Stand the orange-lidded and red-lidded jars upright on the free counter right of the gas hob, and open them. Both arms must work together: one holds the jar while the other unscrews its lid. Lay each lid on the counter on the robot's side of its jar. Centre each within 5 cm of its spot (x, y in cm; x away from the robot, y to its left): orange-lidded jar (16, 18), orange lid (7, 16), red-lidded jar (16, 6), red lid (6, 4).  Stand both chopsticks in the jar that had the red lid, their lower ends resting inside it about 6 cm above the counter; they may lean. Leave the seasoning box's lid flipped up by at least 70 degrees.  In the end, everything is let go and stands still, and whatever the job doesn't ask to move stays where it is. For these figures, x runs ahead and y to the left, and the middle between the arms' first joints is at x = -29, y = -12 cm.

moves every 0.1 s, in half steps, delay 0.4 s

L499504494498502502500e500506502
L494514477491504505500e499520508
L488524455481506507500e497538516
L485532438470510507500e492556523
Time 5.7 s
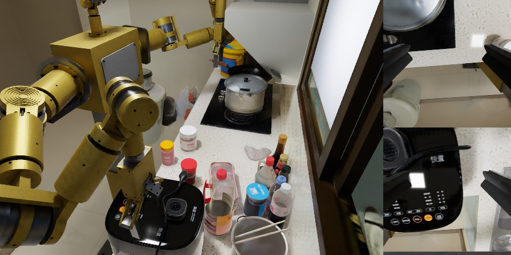C534 R469649352503600500465501406091e432599317 L534628583501600497466497406091e538582630

L487532427464512506500e486568532
L491524423461510503500e479572539
L501512427457506501500e470574545
L512498433456504496500e461570550
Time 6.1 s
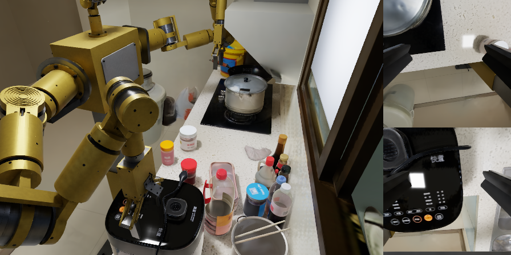C534 R469649352503600500465500406091e432599317 L532630574498599484462485409091e538587632

L522486445459502489500e454560553
L531478461464500483500e452548552
L539470476469498482500e450538550
L539468487475496481500e453526547
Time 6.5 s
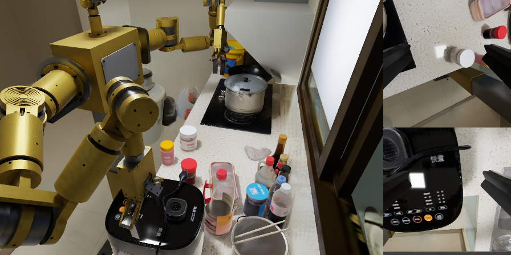C534 R469649352503600500465500406091e432599317 L533632556497588453455457422091e533601640

L535472496483496481500e461516538
L526478503488496486500e470510529
L513488504493498493500e481506517
L502502502e493500507
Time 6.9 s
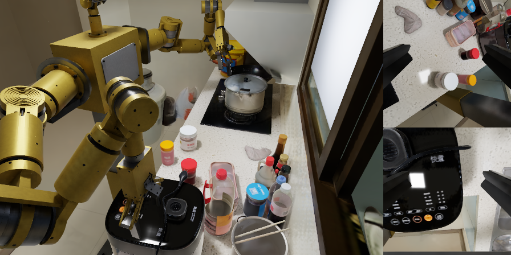C534 R469649352503600500465500406091e432599317 L541624546509571430447444437091e523611650

L498506502
L498504502
L498504500
L498504500
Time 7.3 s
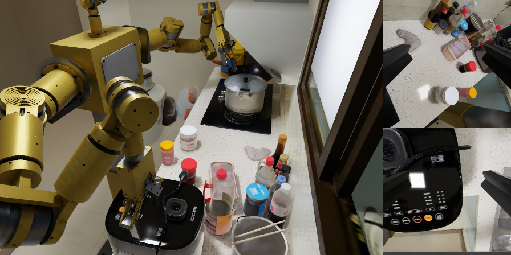C534 R469649352503600500465500406091e432599317 L547619546517563424442444441091e518613655

L496504501
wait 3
R512502514500496498500e509502506
R540504558504488491500e534508524
R569502614507476483500e566512550
R586496666508464477500e588512577
R585486706511458472500e598506599
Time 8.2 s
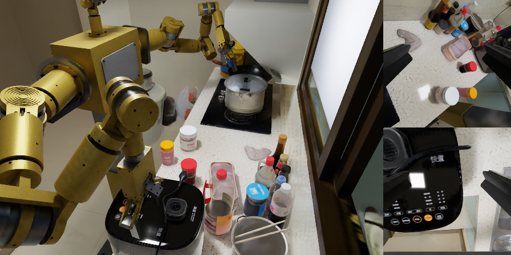C534 R469650352503600500465501406091e433599318 L547619546517563424443444440091e518613656

R567474729513454470500e596500613
R540466733513452472500e585492619
R513462714512456476500e569488612
R494466670510466479500e549488592
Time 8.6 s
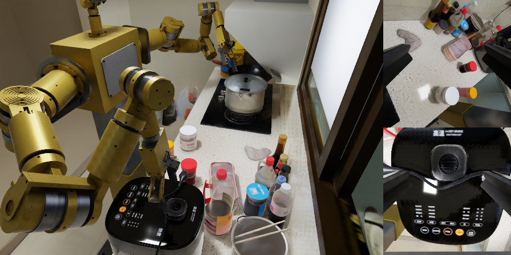C534 R484649379516598507484509402091e446600329 L547619546517563424443444440091e517613656

R490478604506478487500e526492558
R493492539503490496500e510496522
R499498508
hold
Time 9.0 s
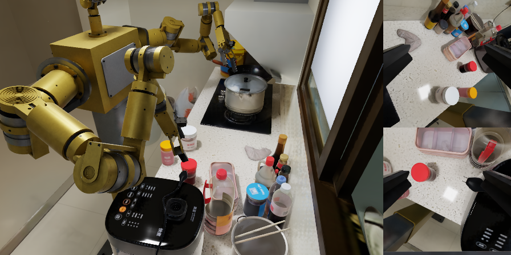C534 R492643424531592524518519403091e462599351 L547619546517563424443444440091e517613656

hold
hold
R501512504498502500500e503504507
R502546521495508503500e507518528
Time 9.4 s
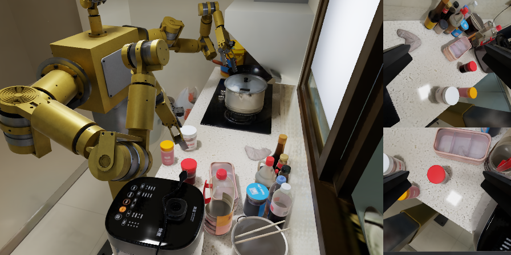C534 R491641433532590528525520405091e465599357 L547619546517563424443444440091e517613656

R503586539491512505500e511536553
R497618552485512503500e511548573
R491632561482510499500e507554589
R486630567483508493500e502556594
R482616566484504487500e496552593
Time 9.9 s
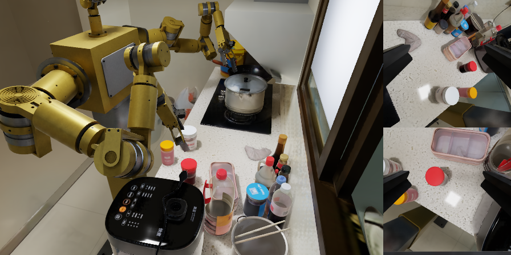C534 R493647436534591523520517404091e465601361 L547619546517563424443444440091e517613656

R483592562489498484500e492544582
R484564556492496486500e489534563
R487536536495496491500e493520541
R491512517e497508516
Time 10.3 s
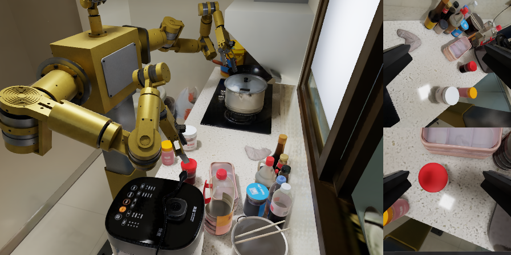C534 R493673447540591509510505401091e466611377 L547619546517563424443444440091e517613656

R497502504
hold
hold
hold
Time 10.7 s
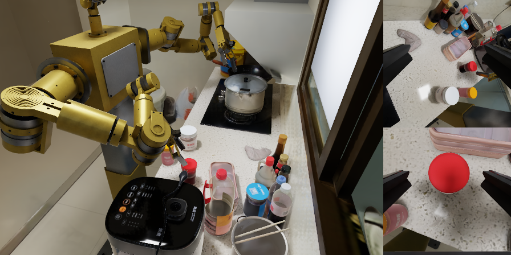C534 R491685457547588505512499401091e465617389 L547619546517563424443444440091e517613656

R505510497
R511520496
R514526492
R507518493
R507518497
R512522500
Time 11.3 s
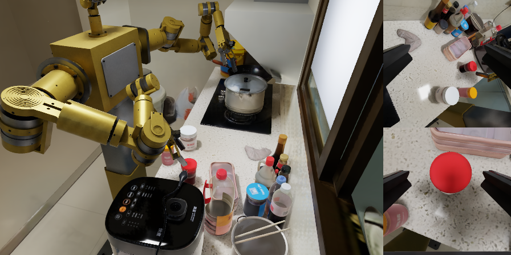C534 R492686457548588506512500401091e465618389 L547619546517563424443444440091e517613656

R513526498
R509516497
R502508498
R502506500
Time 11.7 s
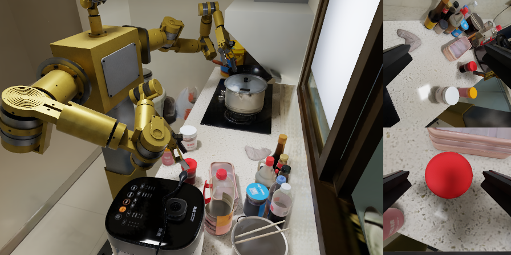C534 R494690457548588506512500401091e464620387 L547619546517563424443444440091e517613656

R502504500500500500460e503492496
R500502498500500500460e505490497
R500502498500500500460
R502500500500500500460
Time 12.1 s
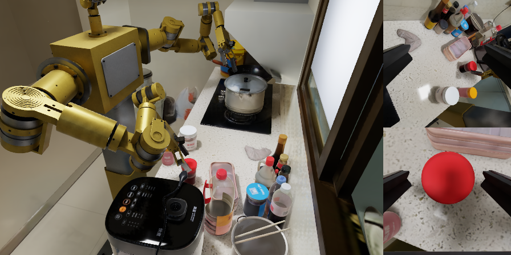C534 R496693456548588505512500401091e463621386 L547619546517563424443444440091e517613656

R500500500500500500460
R500500500500500500460
R500488500
R500476500
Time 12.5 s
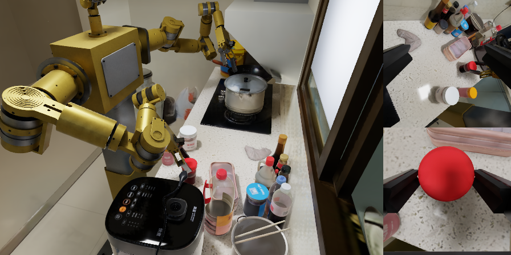C534 R495694456547588506512500401071e464621386 L547619546517563424443444440091e517613656

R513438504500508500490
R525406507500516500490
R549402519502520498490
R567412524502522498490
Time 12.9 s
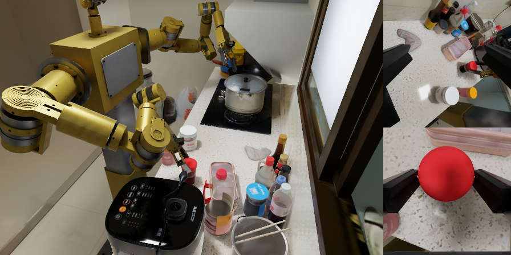C534 R495693456546588505512500401071e464619387 L547619546517563424443444440091e517613656

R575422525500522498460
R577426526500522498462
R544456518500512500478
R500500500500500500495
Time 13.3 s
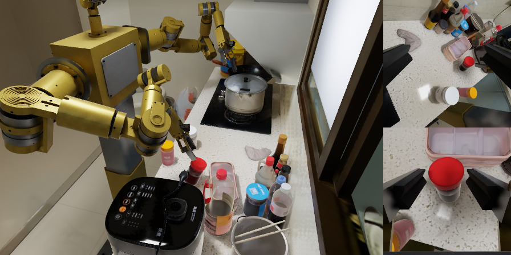C534 R503676457547588499499500400048e467610394 L547619546517563424443444440091e517613656

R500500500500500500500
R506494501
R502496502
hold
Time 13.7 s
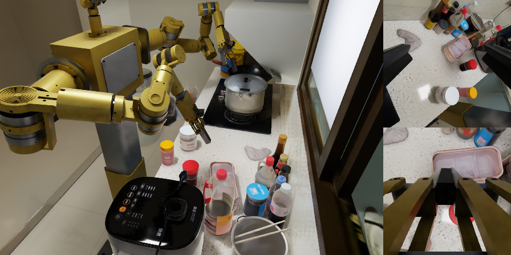C534 R515664461548588494487500401000e468600403 L547619546517563424443444440091e517613656

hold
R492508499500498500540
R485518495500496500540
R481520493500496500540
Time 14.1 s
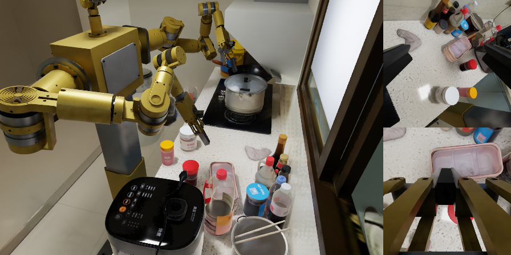C534 R514665460546588493486499401000e468601403 L547619546517563424443444440091e517613656

R481520493500496500540
R481522493500496500540
R481522493500496500536
R481520493500494500520
R489512494500496500508
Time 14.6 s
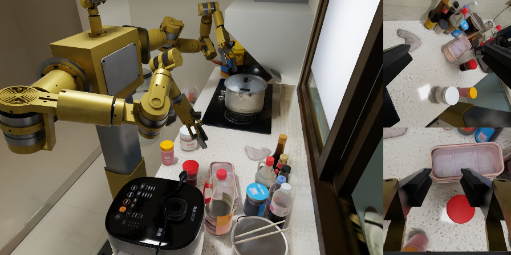C534 R512667460548588495489500401047e468602401 L547619546517563424443444440091e517613656

R489514494
R483518495500496500500
R481520493
R481520491500496500500
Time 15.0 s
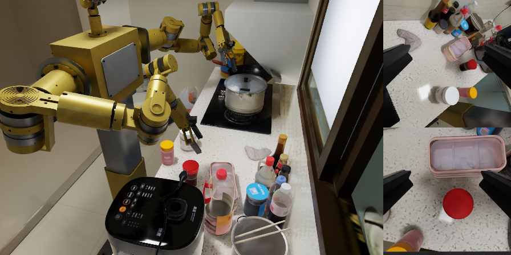C534 R508670459548588496493500400089e468606398 L547619546517563424443444440091e517613656

R481522493
R481520493500496500500
R481518493500494502500
R489514494
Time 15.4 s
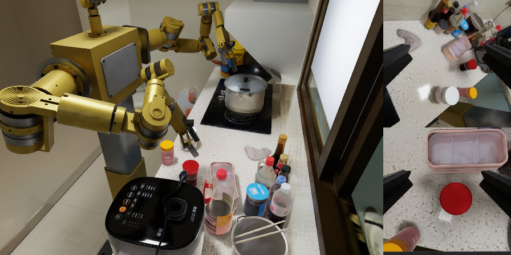C534 R505674457548588498495500400089e467608396 L547619546517563424443444440091e517613656

R491512496
R487512496500498500500
R487512496
R491512496500496500500
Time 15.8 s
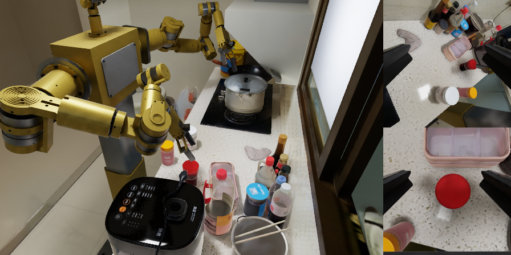C534 R501678456548588499498500400089e467611393 L547619546517563424443444440091e517613656

R491512496
R491510494
R492508497
R492508499500498500500
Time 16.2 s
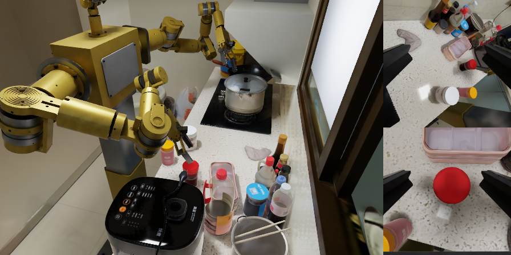C534 R498680455548588500500500400089e466613392 L547619546517563424443444440091e517613656

R492508499
R494506497
R494506497500498500500
R494506497e501494492
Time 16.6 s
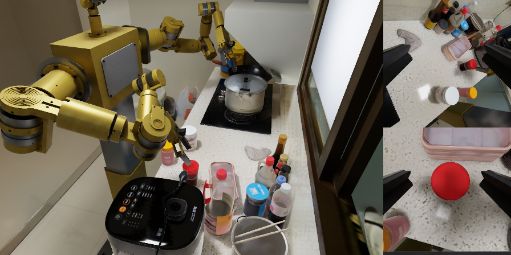C534 R497682455548588500502500400089e466614391 L547619546517563424443444440091e517613656

R496504497e503492492
R498502498
R498504500
R498504500
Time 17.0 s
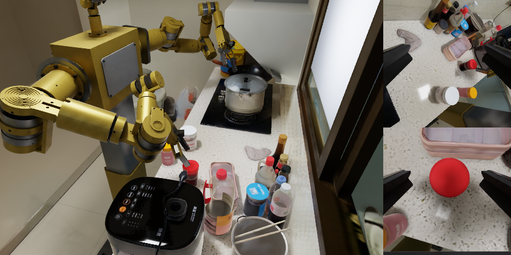C534 R495684454547588501503500400089e466615390 L547619546517563424443444440091e517613656

R496504499500498500500
R496504499
R496504497
R496502497
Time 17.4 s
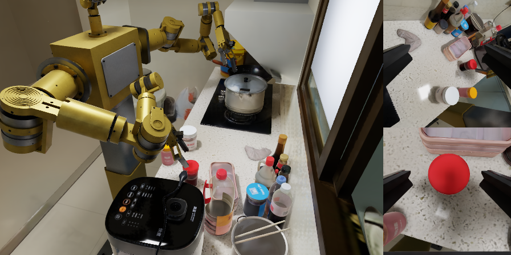C534 R494685454547588501503500400089e466615389 L547619546517563424443444440091e517613656

R496502497
R498504500
R496504499500498500500
R496504499e503490492
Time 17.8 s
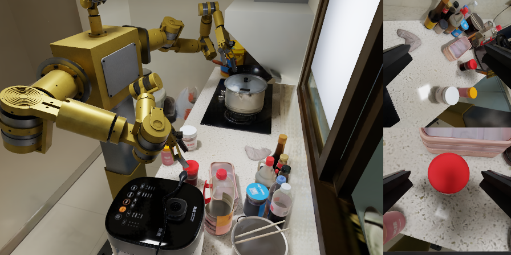C534 R494685454548588501504500400089e466615389 L547619546517563424443444440091e517613656

Re503490494
hold
hold
hold
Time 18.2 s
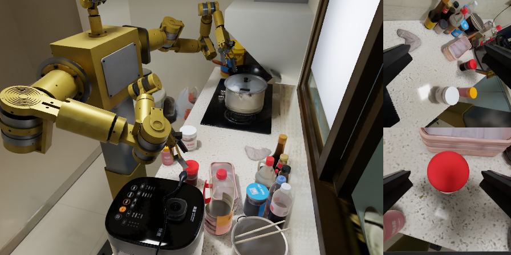C534 R493686454547588502505500400089e466615389 L547619546517563424443444440091e517613656

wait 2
R506510499
R515518497
R511516496
R511516496
R514522499
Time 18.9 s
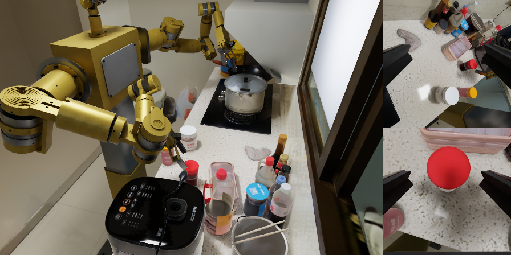C534 R493687454547588502505500400089e466615388 L547619546517563424443444440091e517613656

R511518496
R507518497
R510522500
R508518499
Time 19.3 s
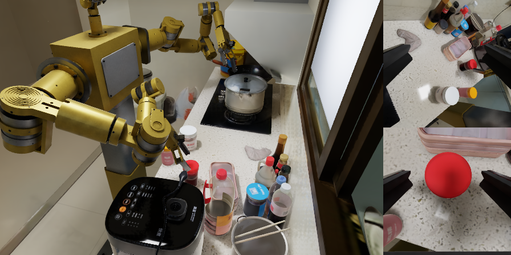C534 R496690454548588502505500400089e466615387 L547619546517563424443444440091e517613656

R504510499
R502506498
R500504498500500500460
R500502500500500500460
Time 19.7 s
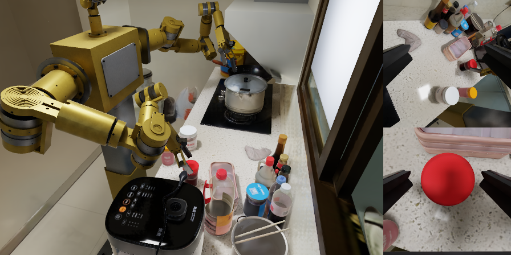C534 R499693453548588502505500400089e465617386 L547619546517563424443444440091e517613656

R500502500500500500460
R500500500500500500460
R500500500500500500460
R500502500500500500460
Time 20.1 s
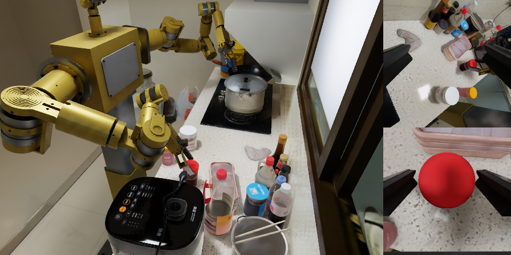C534 R499695453548588502504500400074e465618385 L547619546517563424443444440091e517613656

R500488500
R500476500
R508450503500504500490
R515424507500508500490
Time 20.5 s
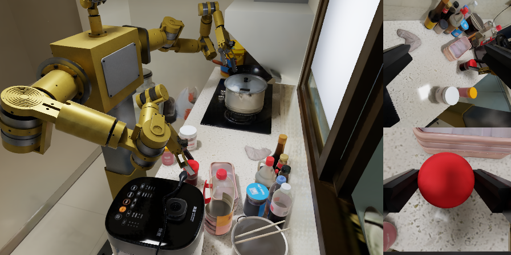C534 R499695453548588502505500400069e465618385 L547619546517563424443444440091e517613656

R527420517502510498490
R537424523502510498490
R542430526500512498490
R548432529500512498490
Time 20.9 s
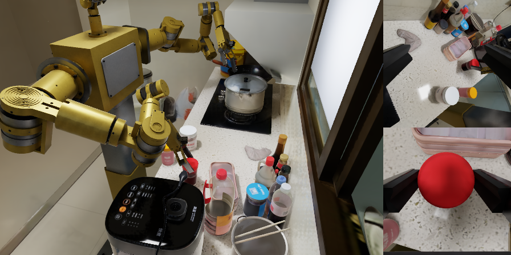C534 R499689453546589500502499400069e466614387 L547619546517563424443444440091e517613656

R549436531500512500490
R549436531500512498490
R527462521500506498490
R507488507
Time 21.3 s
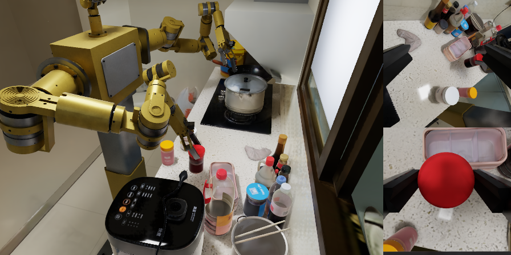C534 R507674457547588497493500400069e468605395 L547619546517563424443444440091e517613656

hold
hold
hold
L503502492e503502496
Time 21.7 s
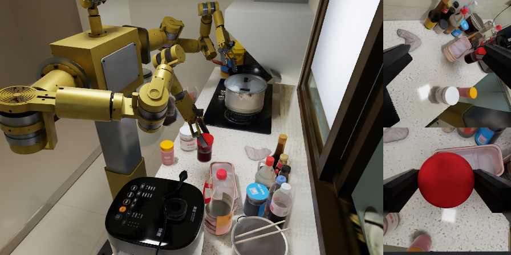C534 R514664461547588494487500401069e468597402 L547619546517563424443444440091e518613655

L511510473498504498500e508510489
L519524449495510493500e510524479
L525542427494516491500e510540469
L522564409492518490500e509552461
L517580393490518488500e502566456
L506600385491522484500e491578450
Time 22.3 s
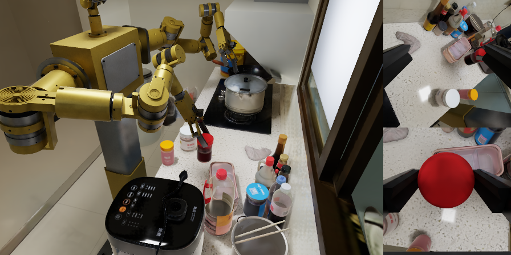C534 R514664461547588494487500401069e468597402 L549620542517562423440445442091e518615654

L491614379489522480500e477588447
L471622379488520478500e458596450
L443626384486522475500e439600453
L420620390486520475500e421596455
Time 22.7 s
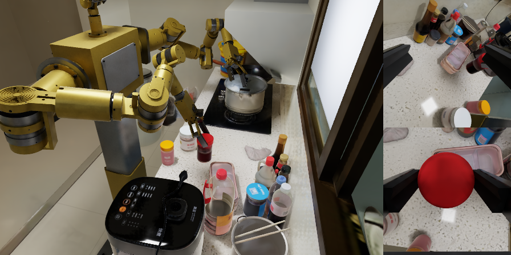C534 R514664461547588494487500401069e468597402 L555632522514554417426450455091e519626646

L402606401485518473500e408590459
L388584411483516471500e394578467
L381564424484512475500e391566471
L379544438484510475500e392550477
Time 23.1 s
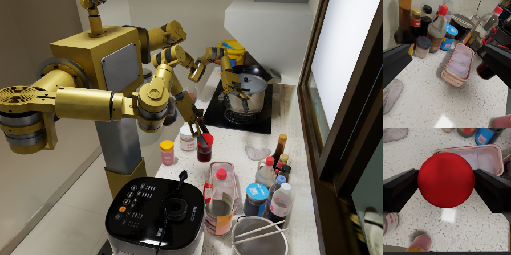C534 R514664461547588494487500401069e468597402 L551655497512542410410466472091e509645636

L391522450483508479500e400536482
L407510463487506483500e415526485
L434502474490502488500e437516489
L460500485495500495500e463508493
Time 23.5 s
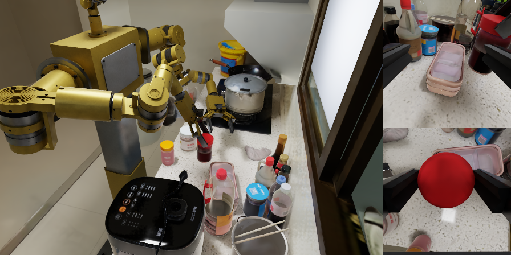C534 R514664461547588494487500401069e468597402 L530670479511528405402488485091e489661629

L483502495e484502497
L494502499
hold
hold
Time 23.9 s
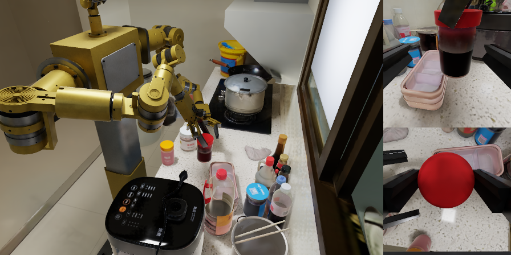C534 R514664461547588494487500401069e468597402 L514671472511518402401500488091e474666626

hold
L500502488
L500504476
L499502471
L499502471
L500502476
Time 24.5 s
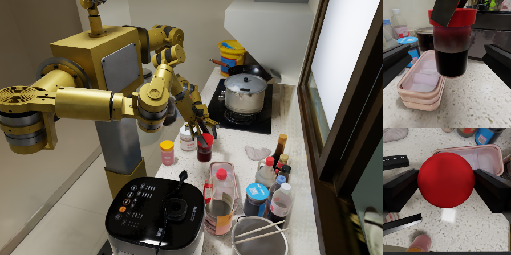C534 R514664461547588494487500401069e468597402 L512672471511518402401500488091e472666625

L500502476
L501502474
L499502471
L499502471
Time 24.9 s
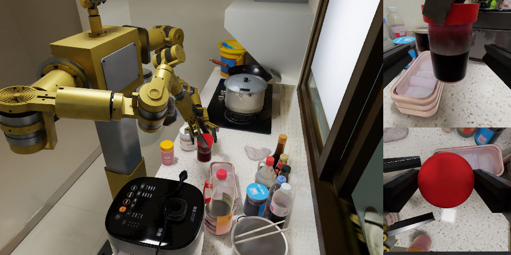C534 R514664461547588494487500401069e468597402 L512673466512518402401500488091e471668620

L498502475
L501502482
L502500488
L501500494500500500460
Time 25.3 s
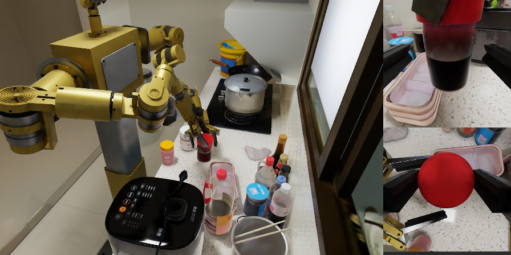C534 R514664461547588494487500401069e468597402 L512674461512518402401500488091e471669615

L500500498500500500460
L500498500500500500460
L500498500500500498460
L500500500500500500460
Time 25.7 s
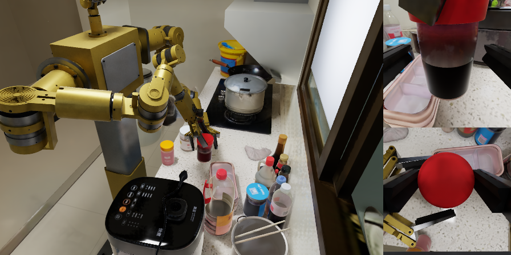C534 R514664461547588494487500401069e468597402 L512674457511518402401500488085e471670611

L500500500500500500460
R500500502500484500490
R500500502500468500490
R502500498500464500490
